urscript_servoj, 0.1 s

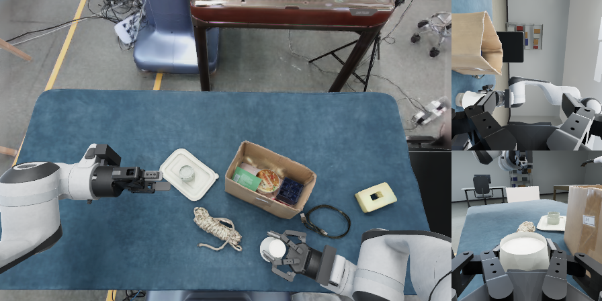R joints -27 20 -8 -162 78 95 134, 290 -177 92, 39 91 -14, 92 -39 -3, 45. L joints 18 7 -2 -143 -77 83 16, 418 100 272, 2 -100 1, 0 1 100, 85. Camera 252 -42 870, 39 -1 -92, 2 -100 1
servoj([-0.4763, 0.3576, -0.1457, -2.8357, 1.3633, 1.6649, 2.3335]) # right
rq_move(119) # right
servoj([0.3148, 0.1191, -0.0423, -2.4953, -1.3504, 1.4428, 0.2735]) # left
rq_move(1) # left

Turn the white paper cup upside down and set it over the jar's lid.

servoj([-0.4780, 0.4819, -0.1259, -2.7753, 1.3980, 1.6543, 2.2587]) # right
rq_move(120) # right
rq_move(0) # left
